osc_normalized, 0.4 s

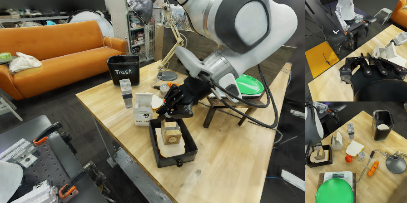R 429 -225 166, -52 48 -71, 67 74 1, 20. Camera 197 -385 445, 59 50 -63, 65 -76 1

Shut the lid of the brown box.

[0.095, -0.080, -0.070, 0.000, 0.000, 0.000, 0.55]
